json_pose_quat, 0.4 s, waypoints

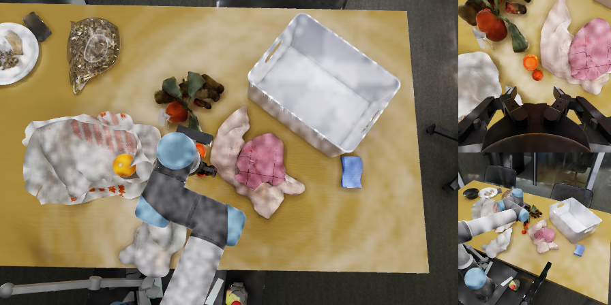R 518 18 129, 0 -2 -100, -15 -99 1, 84. Camera 420 -98 1050, 17 2 -99, 16 -99 1
{"arm": {"position": [0.518, 0.018, 0.129], "rotation": [0.008, 0.997, -0.076, 0.003], "gripper": 0.084}}

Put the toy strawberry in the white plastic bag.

{"arm": {"position": [0.524, 0.004, 0.119], "rotation": [-0.001, 0.996, -0.088, 0.001]}}
